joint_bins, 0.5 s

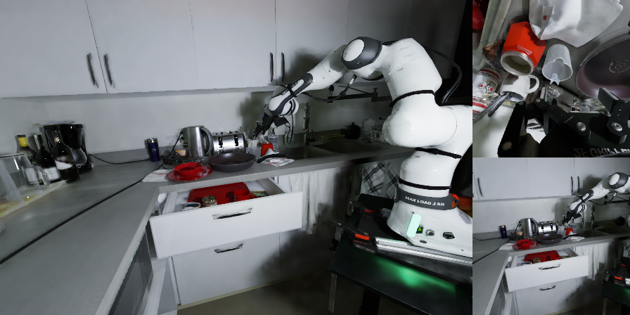R joints -47 31 30 -96 -10 156 -20, 760 -256 175, 56 -4 -83, -5 100 -8, 89. Camera 85 759 338, 64 -73 -24, -76 -65 -7

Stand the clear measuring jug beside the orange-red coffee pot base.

128 129 128 129 128 128 128 253
